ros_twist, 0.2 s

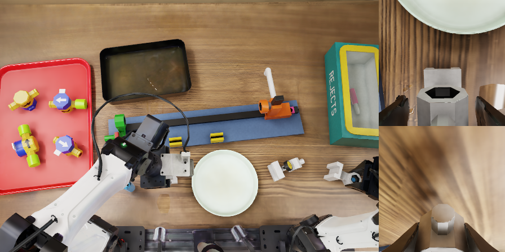R 151 -410 38, 12 39 -91, -93 36 3, 36. L 171 93 68, 1 -34 -94, -100 -5 1, 57. Camera 24 35 906, 31 0 -95, -1 -100 0

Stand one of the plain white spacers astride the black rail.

right_twist: {linear: {x: 0.008, y: 0.099, z: 0.125}, angular: {x: -0.07, y: -0.26, z: 0.40}}
right_gripper: {position: 0.025}
left_twist: {linear: {x: 0.000, y: 0.000, z: 0.000}, angular: {x: 0.00, y: 0.00, z: 0.00}}
left_gripper: {position: 0.056}
